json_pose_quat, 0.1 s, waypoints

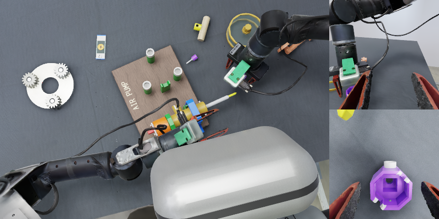R 382 -204 45, -14 21 -97, 83 56 0, 63. L 249 -77 202, 17 -99 -1, -99 -17 -1, 42. Camera 166 75 1037, 17 -5 -98, -26 -96 0
{"right": {"position": [0.382, -0.204, 0.045], "rotation": [0.114, -0.463, -0.877, -0.061], "gripper": 0.063}, "left": {"position": [0.249, -0.077, 0.202], "rotation": [0.451, 0.542, -0.459, 0.541], "gripper": 0.042}}

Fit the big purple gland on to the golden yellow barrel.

{"right": {"position": [0.380, -0.202, 0.041], "rotation": [0.114, -0.463, -0.877, -0.064], "gripper": 0.062}, "left": {"rotation": [0.454, 0.543, -0.456, 0.539]}}
